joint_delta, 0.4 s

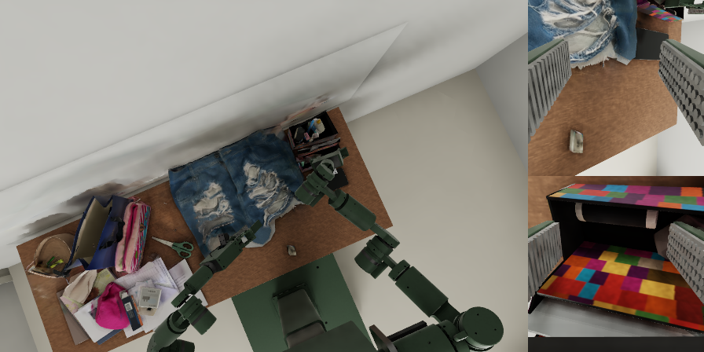R joints 151 -107 63 44 -5 -104 29, 584 -346 56, 19 -30 -93, 8 95 -29, 68. L joints -120 -90 139 -116 -32 85 -73, 457 20 204, 26 -68 -69, -1 -71 70, 55. Camera 484 -30 1458, 9 -4 -100, -40 -92 0

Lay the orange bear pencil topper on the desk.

R520494502511504470496499 L500500500500500500500503
